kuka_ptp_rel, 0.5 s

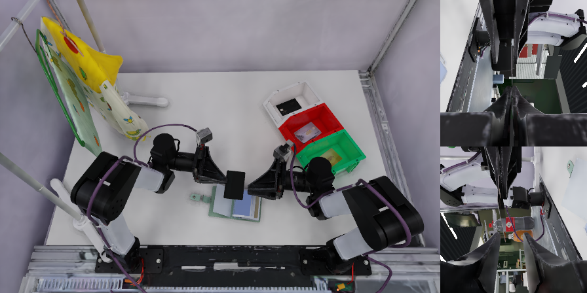R joints 21 88 13 70 -61 87, 182 -60 144, 14 99 -3, -5 -3 -100, 29. L joints -24 102 32 66 74 -86, 206 21 156, -14 -99 -1, 0 -1 100, 0. Camera -134 2 972, 48 3 -88, 1 -100 -3

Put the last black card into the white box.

R: PTP_REL {A1 0.05, A2 0.01, A3 0.05, A4 -0.44, A5 0.08, A6 -0.19}
R: GRIP(30.0)
L: PTP_REL {A1 -0.11, A2 0.03, A3 -0.06, A4 0.12, A5 -0.13, A6 -0.01}
L: GRIP(0.0)
